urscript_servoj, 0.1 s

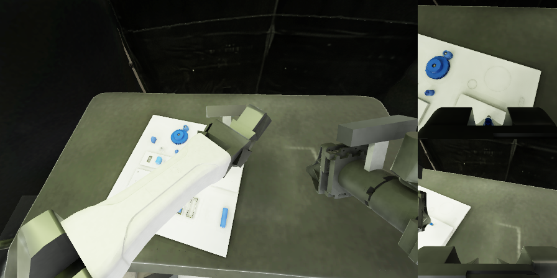R joints -3 67 53 -24 -10 -8, 332 -248 160, 78 12 -62, 16 -99 1, 30. L joints -41 130 111 -48 -29 -39, 417 -35 60, 58 14 -80, 10 -99 -10, 9. Camera 189 -28 543, 51 5 -86, 1 -100 -5
servoj([-0.0595, 1.1778, 0.9165, -0.4202, -0.1682, -0.1433]) # right
rq_move(150) # right
servoj([-0.7201, 2.2617, 1.9410, -0.8409, -0.5111, -0.6738]) # left
rq_move(224) # left

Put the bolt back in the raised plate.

rq_move(152) # right
servoj([-0.7202, 2.2634, 1.9324, -0.8363, -0.5085, -0.6747]) # left
rq_move(255) # left
